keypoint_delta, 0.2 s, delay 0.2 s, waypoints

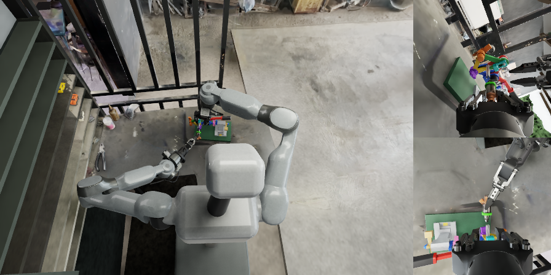R -38 1096 705, -15 98 8, -98 -16 7, 36. L -56 1155 660, 54 19 82, 37 -93 -2, 24. Camera 1283, 0 87 49, 100 0 0

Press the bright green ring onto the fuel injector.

R498500499498499502507501502 L500501498494527497510482497
